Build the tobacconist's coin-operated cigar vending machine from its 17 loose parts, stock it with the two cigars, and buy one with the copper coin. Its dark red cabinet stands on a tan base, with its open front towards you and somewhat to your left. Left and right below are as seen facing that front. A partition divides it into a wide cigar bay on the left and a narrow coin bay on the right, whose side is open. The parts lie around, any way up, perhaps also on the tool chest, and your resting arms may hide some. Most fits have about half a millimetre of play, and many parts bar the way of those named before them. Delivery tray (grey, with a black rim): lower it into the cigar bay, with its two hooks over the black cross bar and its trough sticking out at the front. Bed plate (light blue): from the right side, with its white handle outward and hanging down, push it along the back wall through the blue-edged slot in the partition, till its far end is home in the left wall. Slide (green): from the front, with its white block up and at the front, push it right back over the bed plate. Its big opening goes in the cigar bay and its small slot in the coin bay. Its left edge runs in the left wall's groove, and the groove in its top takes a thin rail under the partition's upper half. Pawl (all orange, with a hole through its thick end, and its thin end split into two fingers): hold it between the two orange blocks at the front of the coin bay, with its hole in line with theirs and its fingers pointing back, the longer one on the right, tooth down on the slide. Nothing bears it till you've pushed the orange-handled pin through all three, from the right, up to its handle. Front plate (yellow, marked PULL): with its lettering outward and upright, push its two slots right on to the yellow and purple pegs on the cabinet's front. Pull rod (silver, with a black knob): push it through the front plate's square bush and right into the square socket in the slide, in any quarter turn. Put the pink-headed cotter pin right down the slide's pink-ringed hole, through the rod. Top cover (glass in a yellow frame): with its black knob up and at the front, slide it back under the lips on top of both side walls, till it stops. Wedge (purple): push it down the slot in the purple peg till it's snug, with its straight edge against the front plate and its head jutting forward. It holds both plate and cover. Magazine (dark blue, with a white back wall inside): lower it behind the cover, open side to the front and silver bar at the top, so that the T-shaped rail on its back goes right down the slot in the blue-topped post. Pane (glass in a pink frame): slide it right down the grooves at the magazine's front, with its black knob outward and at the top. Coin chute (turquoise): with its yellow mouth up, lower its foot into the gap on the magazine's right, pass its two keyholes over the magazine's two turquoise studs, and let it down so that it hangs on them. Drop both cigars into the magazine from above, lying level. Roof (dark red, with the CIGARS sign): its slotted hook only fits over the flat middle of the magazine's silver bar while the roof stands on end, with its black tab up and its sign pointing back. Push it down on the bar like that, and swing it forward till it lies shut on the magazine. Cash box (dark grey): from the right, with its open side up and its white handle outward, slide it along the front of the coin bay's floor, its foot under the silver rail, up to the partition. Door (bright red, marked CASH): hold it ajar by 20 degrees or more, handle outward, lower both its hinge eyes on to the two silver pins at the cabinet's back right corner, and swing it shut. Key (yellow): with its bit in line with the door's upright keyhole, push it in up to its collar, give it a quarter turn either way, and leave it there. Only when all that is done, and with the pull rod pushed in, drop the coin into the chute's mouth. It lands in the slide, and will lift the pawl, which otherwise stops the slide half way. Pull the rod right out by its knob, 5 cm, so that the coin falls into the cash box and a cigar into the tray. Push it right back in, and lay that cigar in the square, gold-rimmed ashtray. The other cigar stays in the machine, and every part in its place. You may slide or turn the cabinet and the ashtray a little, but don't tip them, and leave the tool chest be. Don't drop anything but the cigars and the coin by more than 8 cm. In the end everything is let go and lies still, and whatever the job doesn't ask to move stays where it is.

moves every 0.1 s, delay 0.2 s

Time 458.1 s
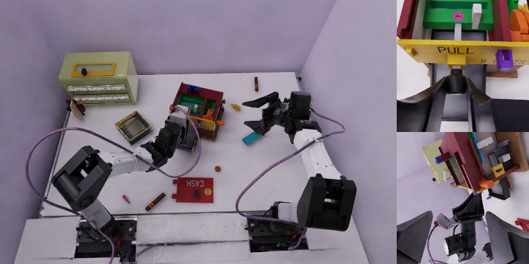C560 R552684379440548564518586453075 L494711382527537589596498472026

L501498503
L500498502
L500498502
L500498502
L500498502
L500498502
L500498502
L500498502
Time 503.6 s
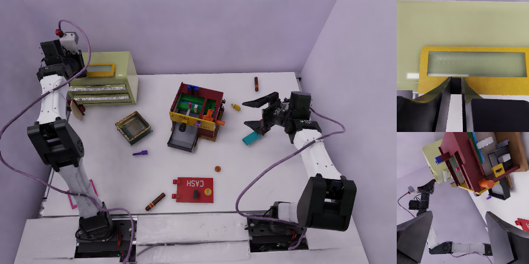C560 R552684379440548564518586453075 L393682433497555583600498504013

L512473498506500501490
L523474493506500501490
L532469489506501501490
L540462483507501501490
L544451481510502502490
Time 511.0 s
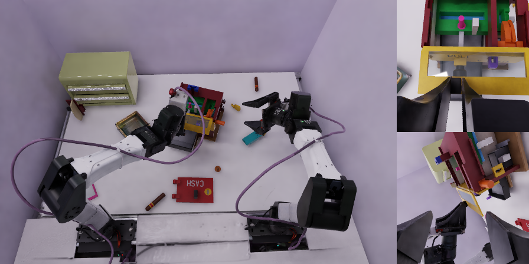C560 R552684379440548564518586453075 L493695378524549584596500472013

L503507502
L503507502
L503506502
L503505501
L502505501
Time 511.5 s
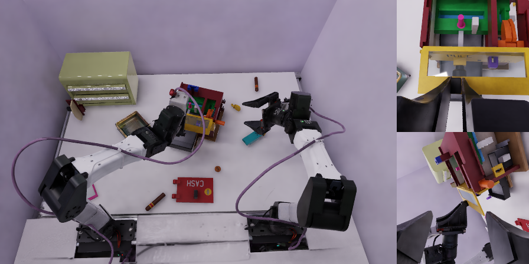C560 R552684379440548564518586453075 L493695379524550583596500472013

L502505501
L502502501
hold
hold
hold
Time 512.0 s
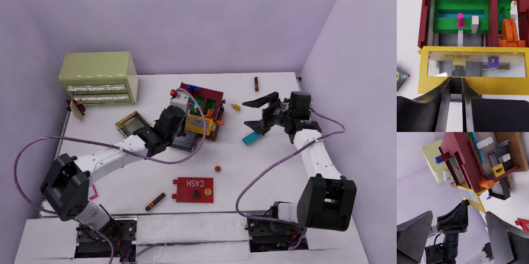C560 R552684379440548564518586453075 L493696379524550583596500472013

hold
L502499501
L503498502
L503498503500500500490
L503498503
L502498503
L501499503
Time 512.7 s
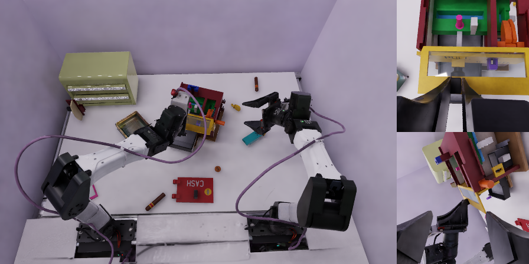C560 R552684379440548564518586453075 L494697380524550583596500472013

L502498504
L502498504
L503499505
L504499506
L504499507
L504500507
L504500507
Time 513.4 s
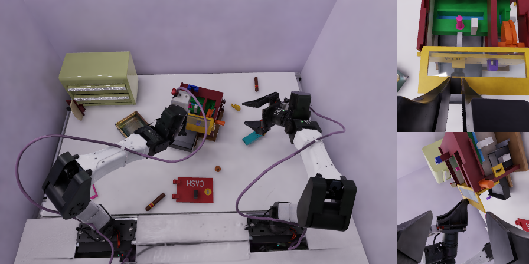C560 R552684379440548564518586453075 L494696380523550583596501473013

L503500506
L503500506
L503501507
L503500507
L503500506
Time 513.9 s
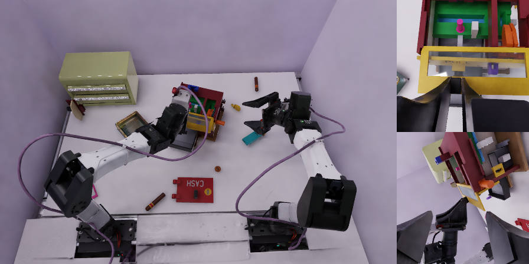C560 R552684379440548564518586453075 L494696382523550584596500473013

L502500504
L502500504
L502500504
L502500504
L502500503
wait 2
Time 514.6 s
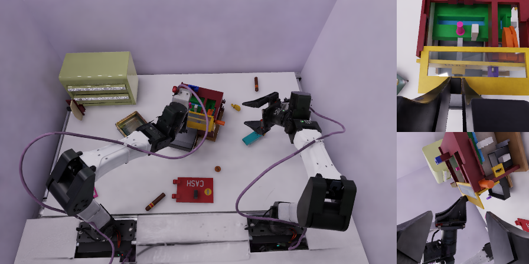C560 R552684379440548564518586453075 L495697383523550584596500474013

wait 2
L502500503
L503500507
L504500511
L505500513
L505500513
L505500513
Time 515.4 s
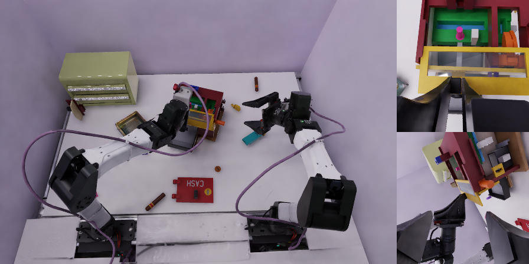C560 R552684379440548564518586453075 L495697386524550583596500473014

L505500513
L505500513
L504501509
L504501507
L504501507
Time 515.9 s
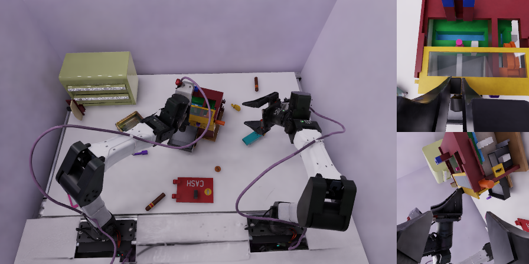C560 R552684379440548564518586453075 L497696391524550583596500472014

L504501508
L503500507
L503500505
L502500503
L502500503
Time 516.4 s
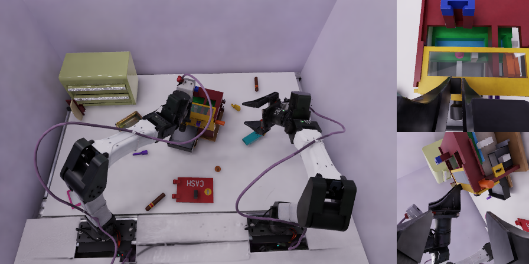C560 R552684379440548564518586453075 L498696394524550583596501472013

L502499503
L502499504
L502499504
L502499503
L502499503
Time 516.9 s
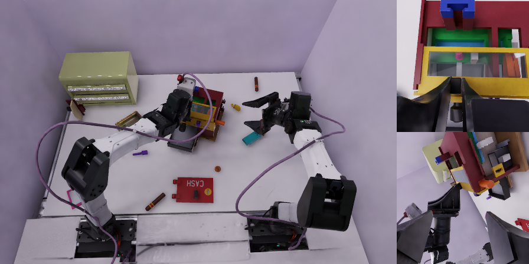C560 R552684379440548564518586453075 L498696395524551583596500472013

L502499503
L502499503
L502499503
L502499503
L502499503
L502499503
L502499503
L502499503
L502499503
L502499503
L502499503
L502499503
L502500501501500500490
L502500499
L502500499501500499520
L501500500501500499520
L500500500500500500519
L499501499
